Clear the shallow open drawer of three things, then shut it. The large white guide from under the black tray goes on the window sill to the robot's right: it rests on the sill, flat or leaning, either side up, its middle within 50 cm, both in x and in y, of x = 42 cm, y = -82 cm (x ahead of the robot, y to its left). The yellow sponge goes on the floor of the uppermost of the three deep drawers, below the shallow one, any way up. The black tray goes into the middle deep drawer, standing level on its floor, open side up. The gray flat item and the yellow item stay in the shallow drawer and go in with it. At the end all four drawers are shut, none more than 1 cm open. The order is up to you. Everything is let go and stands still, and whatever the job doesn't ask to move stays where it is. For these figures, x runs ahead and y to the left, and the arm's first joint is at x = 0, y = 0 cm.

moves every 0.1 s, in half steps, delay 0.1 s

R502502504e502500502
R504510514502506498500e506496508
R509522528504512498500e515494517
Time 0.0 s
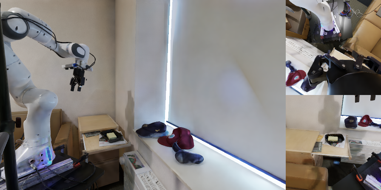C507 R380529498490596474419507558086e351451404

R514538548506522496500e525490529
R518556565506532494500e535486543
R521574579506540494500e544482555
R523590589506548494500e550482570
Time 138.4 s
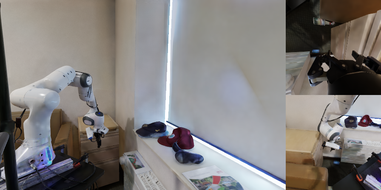C507 R397661565487595529456468584086e382504500

R502462442490500500500
R502480450492500500500
R505486458494500500500
R507488464
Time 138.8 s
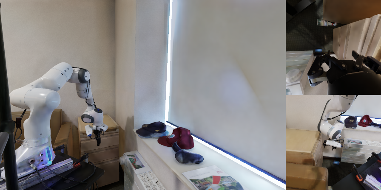C507 R397656561488596525456472585086e379498499

R505486472
R501486482
R496490492
R496494498
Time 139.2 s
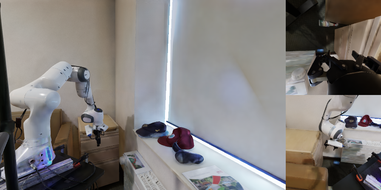C507 R398655557489597524456474586086e379496498

hold
R500504502
R500506502
R502506502
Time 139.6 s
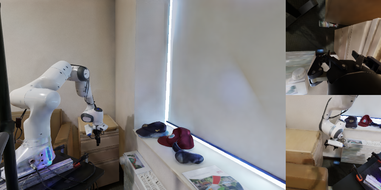C507 R398654556488596523456474586086e379494497

R502506502
R502506502
R502506502
R502506502
R502506502
R502506502
R502506502
R502504504
R502504504
R502502506
R502502504
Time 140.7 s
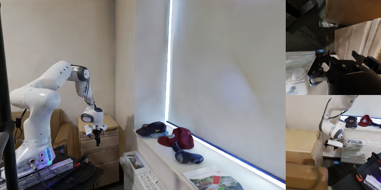C507 R398655556488596523456474586086e379495497

hold
hold
hold
hold
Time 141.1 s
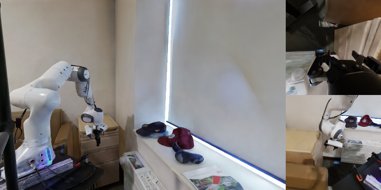C507 R398655557488596523456474586086e379495498

hold
hold
hold
hold
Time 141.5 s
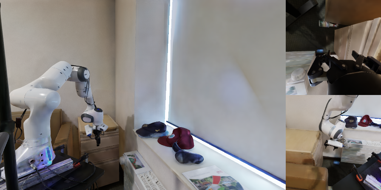C507 R398655557488596523455474586086e379495498

hold
hold
hold
hold
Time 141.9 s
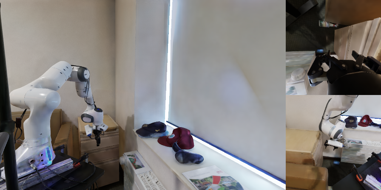C507 R398655557488596523455474585086e379495498

hold
hold
hold
hold
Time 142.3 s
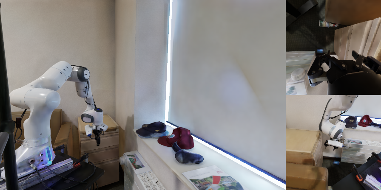C507 R398655557488596523455474585086e379495498

done
